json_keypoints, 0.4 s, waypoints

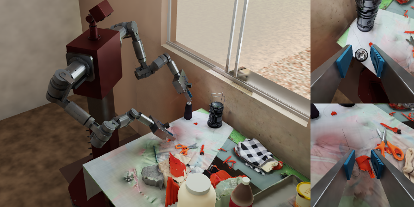R 443 -5 47, 59 41 -70, 63 -77 8, 30. L 470 259 159, 49 5 -87, 12 -99 1, 33. Camera 881 -1473 1324, -28 77 -56, 94 34 0
{"right": {"points": [372.6, -53.9, 130.5, 427.6, 14.4, 44.8, 459.2, -24.7, 48.8]}, "left": {"points": [410.5, 252.5, 263.2, 473.0, 232.4, 159.3, 466.8, 284.9, 158.9]}}

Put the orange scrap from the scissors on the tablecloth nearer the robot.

{"right": {"points": [365.5, -54.2, 131.8, 421.8, 12.7, 46.5, 450.7, -23.0, 50.1]}, "left": {"points": [410.5, 252.5, 263.1, 472.8, 233.1, 159.2, 466.8, 284.3, 158.7]}}
